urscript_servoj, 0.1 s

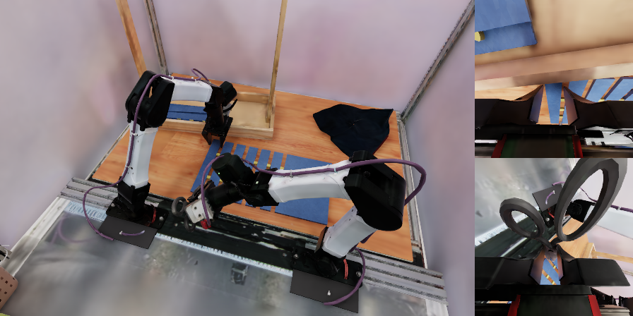R joints 81 83 44 5 -27 -70, 23 103 124, -32 81 -50, 42 59 69, 26. L joints -22 119 86 -48 -4 -22, 363 157 15, 17 0 -99, 0 -100 0, 48. Camera -325 -133 810, 61 18 -77, 28 -96 0
servoj([1.4066, 1.4399, 0.7605, 0.0835, -0.4636, -1.2210]) # right
rq_move(182) # right
servoj([-0.3851, 2.0724, 1.5043, -0.8375, -0.0699, -0.3757]) # left
rq_move(119) # left

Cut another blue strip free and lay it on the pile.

servoj([1.4159, 1.4256, 0.7609, 0.0889, -0.4227, -1.2175]) # right
rq_move(255) # right
servoj([-0.3855, 2.0757, 1.5009, -0.8268, -0.0704, -0.3766]) # left
